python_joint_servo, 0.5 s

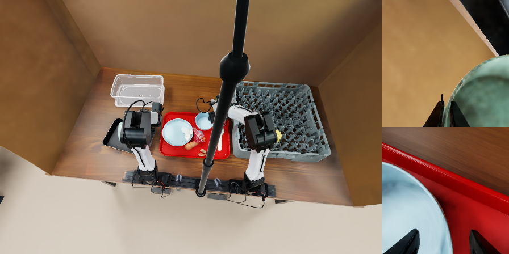R joints 22 114 71 -23 -10 1, 394 -52 44, 28 32 -91, 43 -89 -18, 41. L joints 4 101 44 -21 -80 57, 270 429 134, 0 98 -17, -69 -13 -72, 7. Camera -178 43 992, 47 3 -88, 9 -100 1
right.servo_j([0.389, 1.989, 1.232, -0.407, -0.172, 0.014])
right.gripper.move(0.041)
left.servo_j([0.077, 1.769, 0.767, -0.359, -1.394, 0.999])
left.gripper.move(0.007)

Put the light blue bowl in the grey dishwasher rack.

right.servo_j([0.387, 1.990, 1.233, -0.390, -0.172, 0.026])
right.gripper.move(0.000)
left.servo_j([0.087, 1.514, 0.895, -0.635, -1.130, 0.947])
left.gripper.move(0.000)
